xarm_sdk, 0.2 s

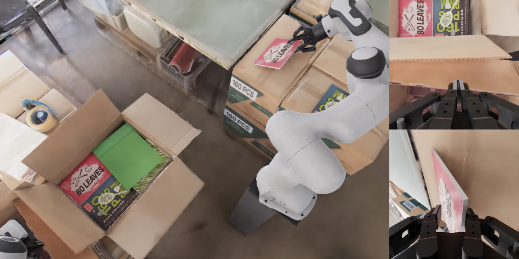R 293 -906 406, 54 51 -67, -78 1 -62, 33. L 480 378 484, -1 -24 -97, -100 0 1, 1. Camera 36 121 1557, 27 -32 -91, -77 -63 0
right.set_servo_cartesian([293.1, -906.4, 406.0, -137.1, 24.0, -69.9])
right.set_gripper_position(331)
left.set_servo_cartesian([479.6, 377.8, 483.9, 179.5, -13.9, -90.1])
left.set_gripper_position(12)

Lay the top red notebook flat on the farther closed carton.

right.set_servo_cartesian([282.7, -908.0, 380.7, -137.1, 23.9, -69.9])
right.set_gripper_position(497)
left.set_gripper_position(0)
